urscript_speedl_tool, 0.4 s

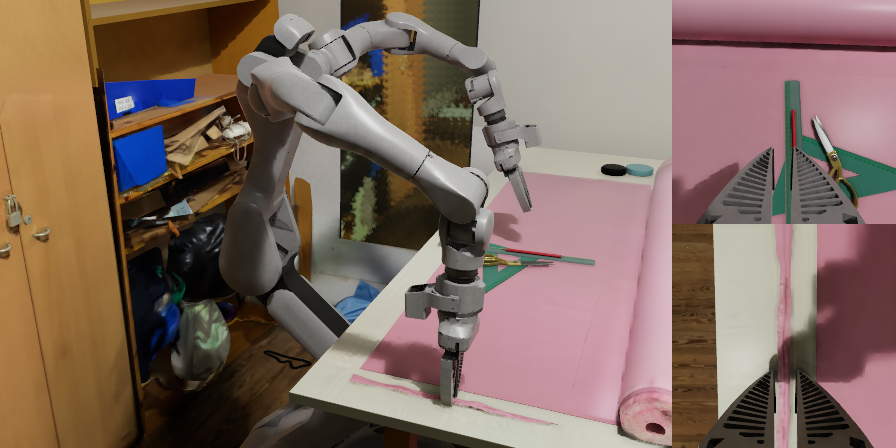R 211 804 1282, -2 100 2, 40 -1 92, 27. L 508 682 2016, 37 92 -13, -34 0 -94, 23. Base. Camera 820, 0 34 94, 100 0 0

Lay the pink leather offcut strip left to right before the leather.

speedl(in_tool([-0.002, -0.005, 0.002, 0.02, -0.01, 0.00]), a=5) # right
rq_move(255) # right
speedl(in_tool([0.000, 0.000, 0.000, 0.00, 0.00, 0.00]), a=5) # left
rq_move(204) # left
set_base([0.000, 0.000, 0.000])
